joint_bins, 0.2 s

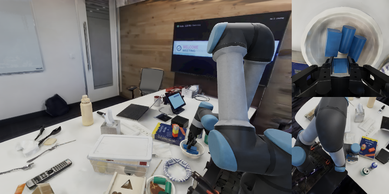R joints -236 -54 138 -173 -77 91, 371 -219 68, 17 13 -98, -54 84 2, 27. Camera 91 546 662, 62 -71 -34, -75 -66 3

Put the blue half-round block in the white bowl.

128 128 128 130 128 128 126
